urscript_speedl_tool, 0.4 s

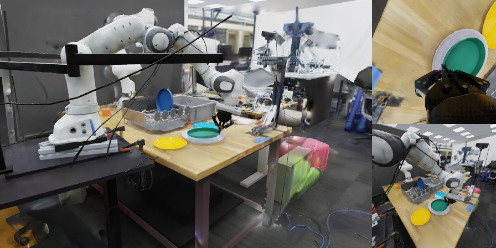R 185 433 1327, -24 97 5, -95 -25 20, 3. Camera 476, 0 28 96, 100 0 0

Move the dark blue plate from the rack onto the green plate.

speedl(in_tool([0.001, -0.001, -0.001, 0.01, 0.00, 0.00]), a=5)
rq_move(207)
